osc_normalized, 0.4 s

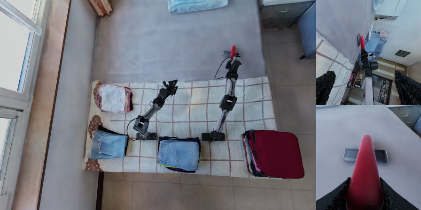R 693 -511 109, 83 -25 -49, -29 -96 0, 41. L 445 11 236, 72 -66 -24, 30 -1 95, 93. Camera 3 -7 1459, 21 14 -97, 1 -99 -14

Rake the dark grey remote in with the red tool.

[-0.158, 0.050, 0.029, 0.025, 0.077, -0.002, 1.00, 0.000, 0.000, 0.000, 0.000, 0.000, 0.000, -0.97]
